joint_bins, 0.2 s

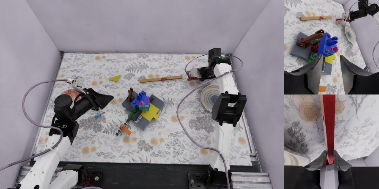R joints -4 151 140 -62 0 -103, 576 -382 37, 29 -2 -96, 95 16 28, 12. L joints -2 64 36 15 37 -39, 328 172 234, 76 -63 -18, -35 -62 71, 34. Camera -5 10 909, 46 2 -89, 2 -100 0

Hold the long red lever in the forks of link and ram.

128 129 130 126 128 128 0 128 128 128 128 128 128 94
